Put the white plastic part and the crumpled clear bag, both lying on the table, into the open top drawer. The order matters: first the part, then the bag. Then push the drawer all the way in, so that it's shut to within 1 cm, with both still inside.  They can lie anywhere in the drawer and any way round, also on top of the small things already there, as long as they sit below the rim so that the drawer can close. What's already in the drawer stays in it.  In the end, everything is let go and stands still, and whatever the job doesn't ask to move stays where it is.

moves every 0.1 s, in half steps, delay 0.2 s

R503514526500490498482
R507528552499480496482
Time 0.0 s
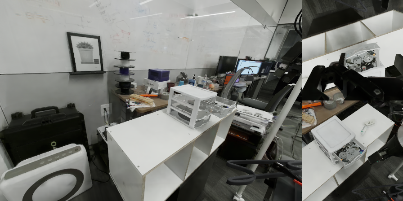C523 R621520353469595510412476459084e690450236

R509530560499478496485
R509534580498472492494
R508534592498468490500
R508536605500464490500
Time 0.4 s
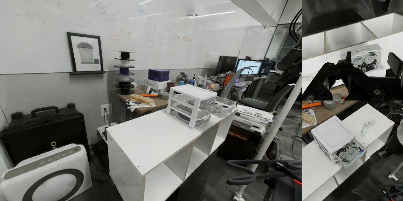C523 R622524356469595508415476453066e689446241

R507528589500472490500
R507532591500472490500
R508532594502470489500
R510536604502466489500
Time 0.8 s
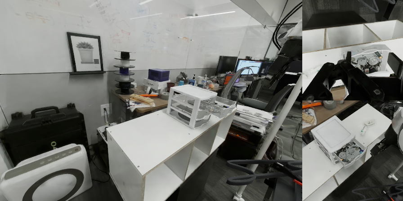C523 R624529366471596502422478441066e685439256

R508528586502474491500
R509530590502472491500
R506532595502470491500
R506534603503466493500
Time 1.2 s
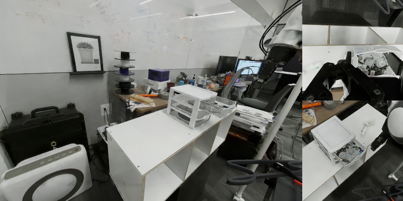C523 R626534377475597499430481431066e679434269

R502528587501474494500
R503532591503474493500
R504534595503470493500
R506538603505466493500
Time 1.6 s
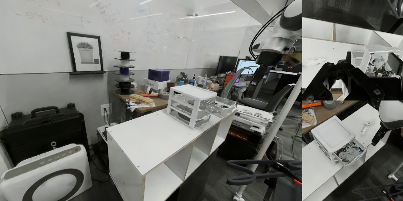C523 R627539387478597495440483422066e671432282

R504528587503474493500
R505532591503474493500
R504534595503470493500
R508538603505466493500
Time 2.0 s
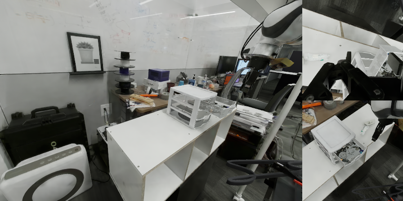C523 R629544397482598494451485414066e661433293

R505530583503474493500
R508534584503472493500
R511536588501470494500
R515538597501466494500
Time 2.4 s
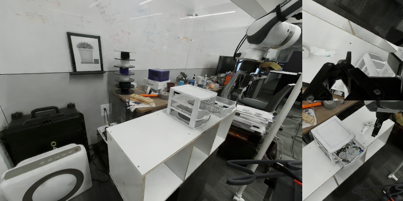C523 R629550408485599494463489408066e650436304

R511530579501474494500
R507536582501474496500
R504538585501470496500
R506542593501466496500
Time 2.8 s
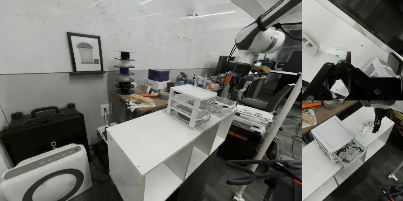C523 R632555419490599494476492403066e642441313

R506532576502474498500
R505536579502474498500
R503540583502470498500
R504544593502466498500
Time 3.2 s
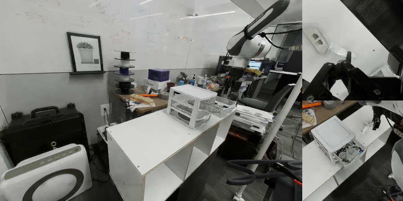C523 R633561429494600494489494401066e636448322

R502534577502474500500
R503540579502474500500
R503542583502470500500
R503546591504466501500
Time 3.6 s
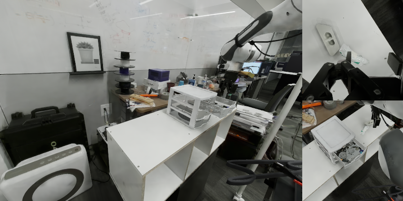C523 R634568438497600495503495400066e634455331

R502536577502474502500
R501538571502476502500
R500534566502478502500
R497532562502478502500
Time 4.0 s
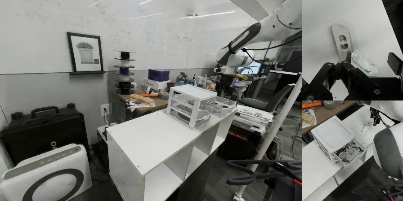C523 R636574447500600497517497401066e633463338

R496528556503480503500
R496522548503484503500
R496518540501486504500
R497514535501488504500
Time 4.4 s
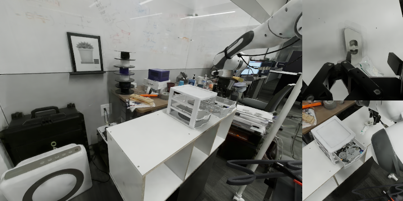C523 R637580454501600498526498403066e634470343

R497512531501490504500
R496512528501490504500
R495514526501490504500
R495514526503490503500
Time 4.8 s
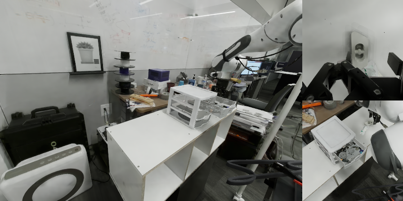C523 R637582457501600499531498405066e634474345

R495508524503492503500
R496504521503494503500
R496498521503496503500
R496496521
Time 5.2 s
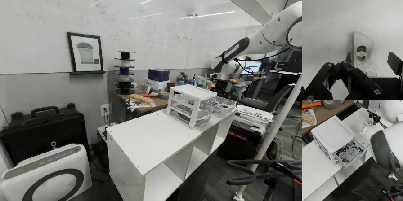C523 R637585458502600498534498406066e634476346

R496496519
R496498517
R497500515
R498500511
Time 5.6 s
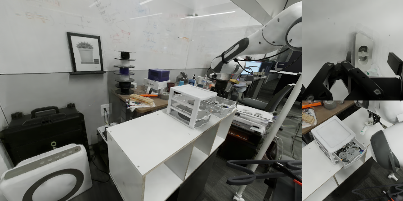C523 R637584459501600499534499406066e635476347

R497500505
hold
R496500499
R497500497
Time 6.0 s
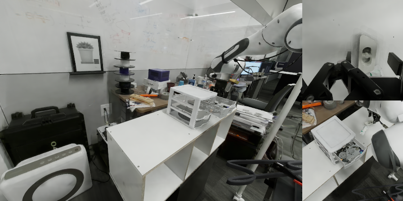C523 R637585461500600500535500406066e635477348

R499500496
R501498496
R501498496
R501498496
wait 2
R503512497500500500495
R503526497500500500495
R505534497
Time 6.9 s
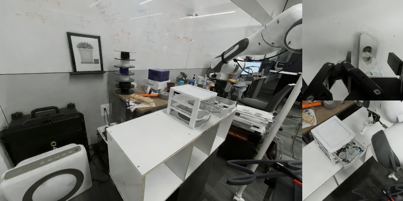C523 R636585460500600500535500406065e635478348

R503538497
R502532502
R501526506
R500520510
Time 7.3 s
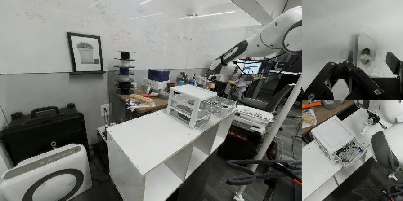C523 R637588459500600498535498406060e635479348

R500516510
R501512512
R501510512
R501508512
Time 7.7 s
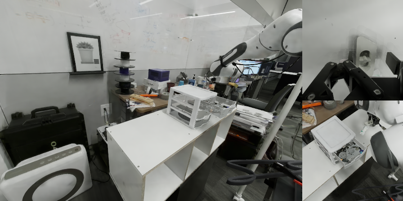C523 R637591458500600497535497406060e635480349

R501506512
R501506512506500501460
R500506508504500501460
R501504504502500500460
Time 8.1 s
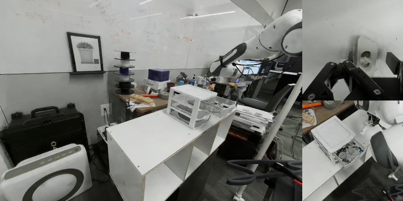C523 R637591459500600498535498406059e635480349

R500502500500500500460
R500500500500500500460
R500500498500500500465
R500500498500500500465
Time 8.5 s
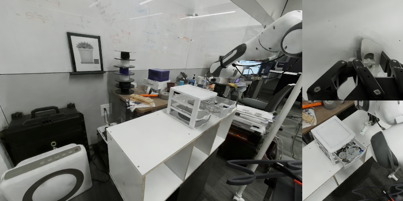C523 R637592460500600500535500406035e635481349

R500500498500500500465
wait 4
R496472493
R491444488
R476406466501512496490
R462376445500526492490
R449362415499540488490
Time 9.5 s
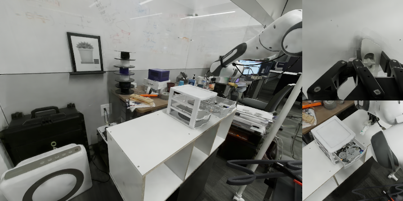C523 R636589461499600501535501406035e635479348

R444360393497548484490
R463400406495538487490
R468410396495540487490
R473414391495546485490
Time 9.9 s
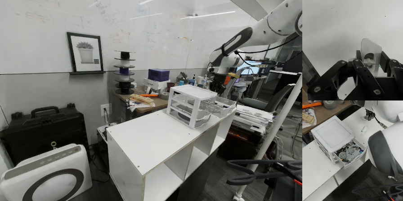C523 R627572455503600504521503402035e631467340

R468408378494552483490
R457398368494556483490
R451398359494556483490
R455400356494558483490
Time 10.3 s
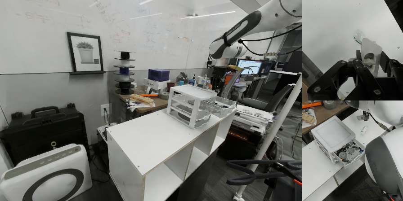C523 R620560444509600502501502400035e628457329

R467416366493552485490
R478430376493548487490
R488442388495544487490
R502460416496534489490
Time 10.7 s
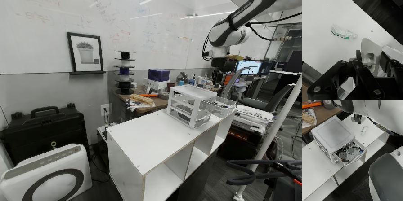C523 R609547426515599497477500403035e627448317

R502464416496532489490
R501466410495534487490
R497462398495538485490
R500466416496530489490
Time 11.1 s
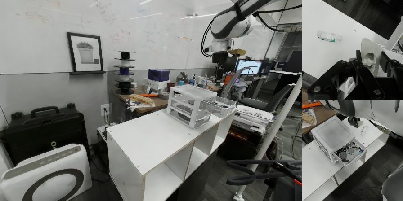C523 R606541415517598492462499408035e630443310

R503472411496530489490
R510478406496532489490
R512482395495536487490
R512484412496530489490
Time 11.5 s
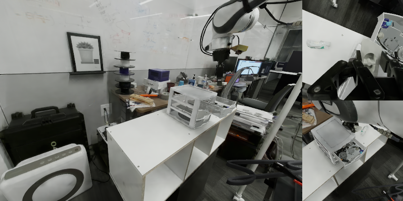C523 R602538404519597488450499413035e633440306

R517494419496528489490
R521502426496526489490
R526506431496524489490
R525506437496522489490
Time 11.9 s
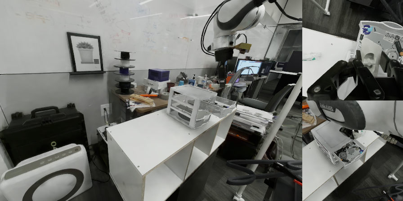C523 R601538393520596483440498420035e637437302

R523502446498518490490
R521502457498516490490
R521502465498514492490
R520504471500514492490
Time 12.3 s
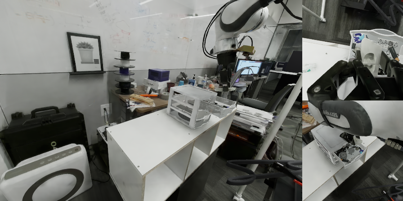C523 R602541387520596479434498425035e640436300

R519506475500514492490
R518506478500514492490
R516506478500512492490
R513502483501510494490
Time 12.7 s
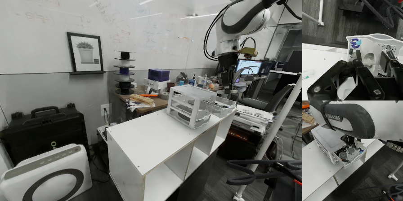C523 R603543384521595477431498428035e641436300

R512500487503510495490
R510496490503508495490
R509494492503508495490
R509494492503508495490
